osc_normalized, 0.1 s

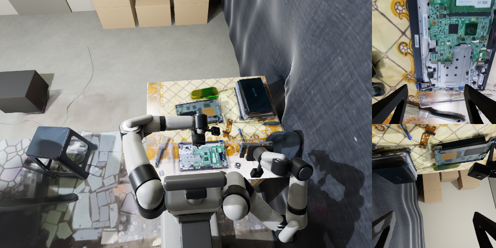R 205 -265 322, 75 8 -66, 0 99 11, 89. L 329 -55 136, 0 -1 -100, -100 1 0, 65. Camera -154 31 1146, 50 -3 -86, -6 -100 -1

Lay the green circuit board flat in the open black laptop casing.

[0.000, 0.000, 0.000, 0.000, 0.000, 0.000, -0.98, 0.001, 0.001, 0.003, 0.000, 0.000, 0.000, -0.47]
